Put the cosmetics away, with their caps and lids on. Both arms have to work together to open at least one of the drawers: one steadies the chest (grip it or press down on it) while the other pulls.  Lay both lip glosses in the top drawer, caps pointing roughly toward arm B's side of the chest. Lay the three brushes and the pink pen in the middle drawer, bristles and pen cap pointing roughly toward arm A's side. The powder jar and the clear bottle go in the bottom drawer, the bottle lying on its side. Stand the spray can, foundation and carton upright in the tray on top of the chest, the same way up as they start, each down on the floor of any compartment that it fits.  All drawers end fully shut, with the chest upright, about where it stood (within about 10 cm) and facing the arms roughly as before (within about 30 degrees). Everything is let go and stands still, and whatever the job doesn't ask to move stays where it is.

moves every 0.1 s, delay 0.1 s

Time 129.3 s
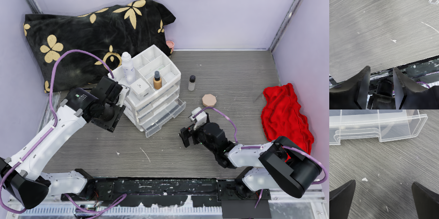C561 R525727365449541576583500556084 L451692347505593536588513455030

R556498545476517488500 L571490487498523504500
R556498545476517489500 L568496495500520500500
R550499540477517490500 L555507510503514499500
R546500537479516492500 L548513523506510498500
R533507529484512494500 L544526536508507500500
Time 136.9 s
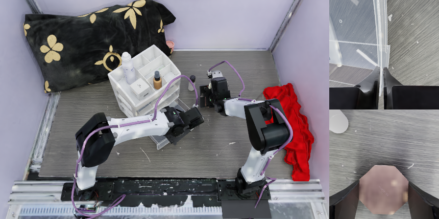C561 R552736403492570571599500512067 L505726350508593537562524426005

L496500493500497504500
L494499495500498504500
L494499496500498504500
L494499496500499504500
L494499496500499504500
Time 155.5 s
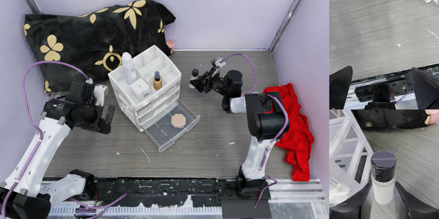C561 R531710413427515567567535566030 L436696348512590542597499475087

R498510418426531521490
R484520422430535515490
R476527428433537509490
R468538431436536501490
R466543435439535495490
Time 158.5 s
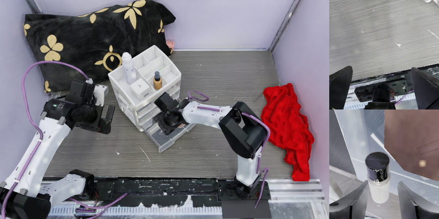C561 R492735364475592528560538429043 L436696348512590542597499475087

R502497498
R501497498
R500496499
R499496499
R499496500
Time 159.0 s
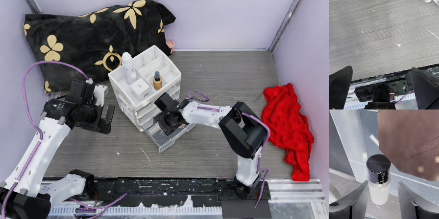C561 R493735364476593528559537428043 L436696348512590542597499475087

R499496500
R499496500
R498496501
R497497501
R497497501
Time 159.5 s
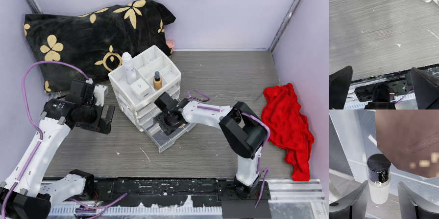C561 R493735364477594527560535428043 L436696348512590542597499475087

R497498501
R498499501
R498499501
R498499501
R498499501
R498499501
R498499501
R498499501
R498499501
hold
R503484496499499499500
R508468492498499498500
R505449496501498499500
R504435499504497501500
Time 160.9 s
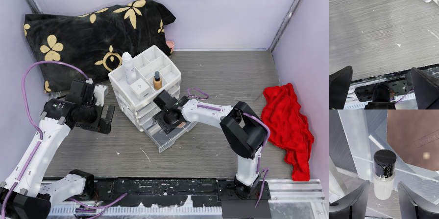C561 R492731364477594527561535429043 L436696348511590542597499475087

R503438501515490501500
R505449500525485500500
R518470488535478493469
R527483480543474489469
R536488472550472484478
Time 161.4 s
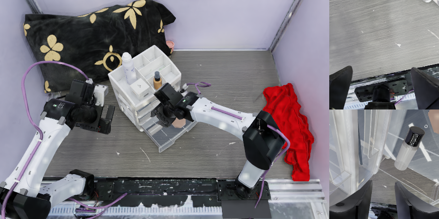C561 R492712363469585543570551450023 L436696348511590542597499475087

R537483471556471483500
R534483473559473483500
R531487476559477483500
R526506484555482477500
R523522489552487471500
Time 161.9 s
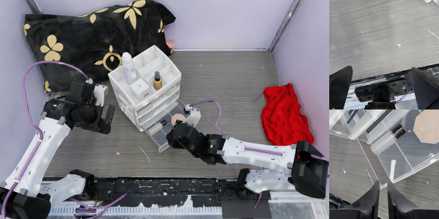C561 R505712345457556571588545517012 L436696348511590542597499475087

R516533493541491472500
R512537492531493476500
R504525503519496486500
R498515511511497495500
R478491530511500507500
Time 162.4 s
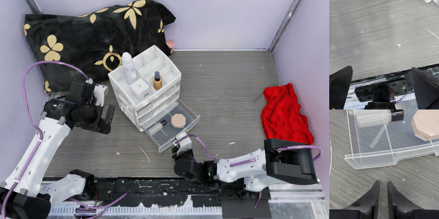C561 R508728338457541580588500547012 L436696348511590542597499475087

R464478543513500513500
R456481555513501512500
R448480562514501512500
R450482559513500512500
R456484554512500511500
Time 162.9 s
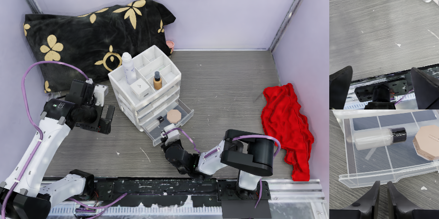C561 R496730354459531586589496545012 L436696348511590542597499475087

R467484543510499509500
R473484536509500508500
R481486527507500507500
R485490521505500506500
R490492515504500505500
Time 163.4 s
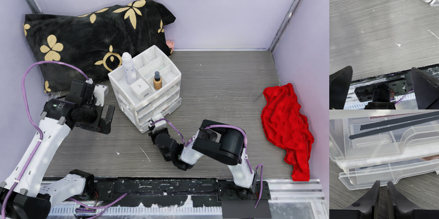C561 R485730368458521588590496543012 L436696348511590542597499475087

R491493513503500504500
R495493510502500504500
R497493508501500504500
R499493507501500504500
R499492507501500504500
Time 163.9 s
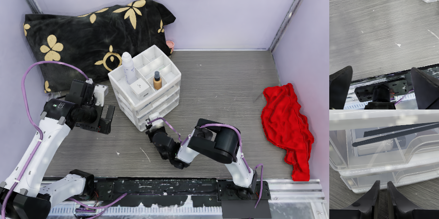C561 R482730370458519589590495543012 L436696348511590542597499475087

R499492507501500504500
R499492507501500504500
R499492507501500504500
R499493506501501504500
R500493504501501504500
R500494503501501503500
R500495503501501503500
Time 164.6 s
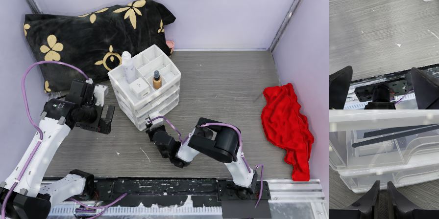C561 R482730371457519588589497545012 L436696348511590542597499475087

R500495502
R500496501
R500498500
hold
hold
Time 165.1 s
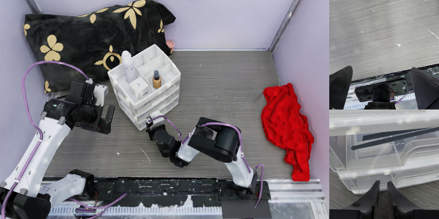C561 R482729372457517589590498544012 L436696348511590542597499475087

hold
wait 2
R511496488501502501500
R522492476501503503500
R528501468498496496500
R529512463494488488500
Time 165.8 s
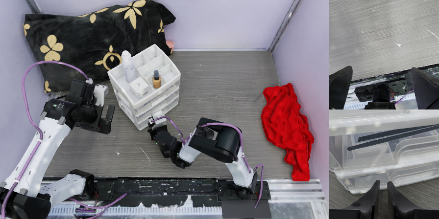C561 R485727370458515590591500542012 L436696348511590542597499475087

R529512472489478483540
R533515479485471478540
R546510488482467476540
R556508491481466476538
R557499490482465478533
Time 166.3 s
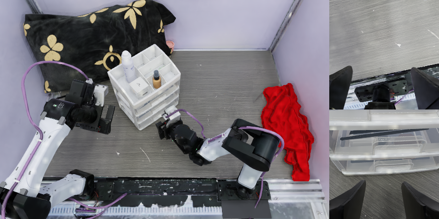C561 R498718370445522581582497557062 L436696348511590542597499475087

R554494487482464480518
R550492487482465483500
R544485489483467488500
R537495488482471491500
R531506486481474493500
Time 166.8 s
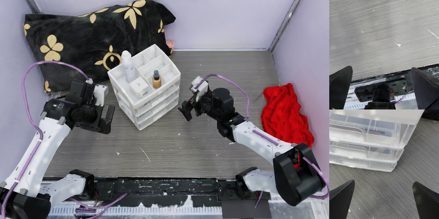C561 R523699382433532567568492573087 L436696348511590542597499475087

R520511486483479496500
R513510489487483498500
R503513484489486499500
R496513480490488500500
R492515479491490500500
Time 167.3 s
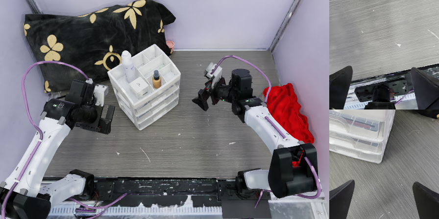C561 R533694387427538556559494581087 L436696348511590542597499475087

R492516480491492500500
R493515482491493500500
R494515482491493499500
R495514484492494499500
R496511488494496499500
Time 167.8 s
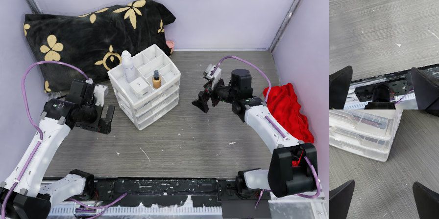C561 R532696384424540551555497584087 L436696348511590542597499475087

R498506492496498500500
R499503496
R500502498
hold
hold
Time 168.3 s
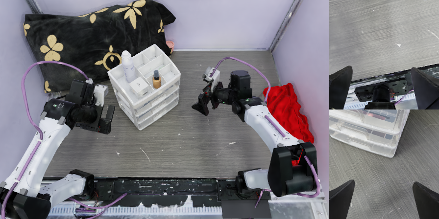C561 R532698382423543547553501585087 L436696348511590542597499475087

hold
hold
hold
hold
hold
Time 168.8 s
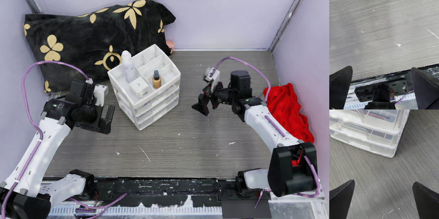C561 R532698382423543547553501585087 L436696348511590542597499475087

hold
hold
hold
hold
hold
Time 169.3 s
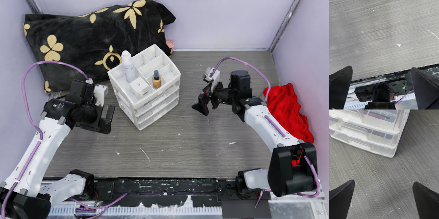C561 R532698382423543547553501585087 L436696348511590542597499475087

hold
hold
hold
hold
hold
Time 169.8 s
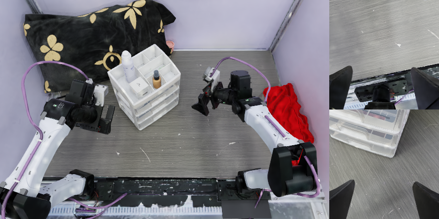C561 R532698382423543547553501585087 L436696348511590542597499475087

done
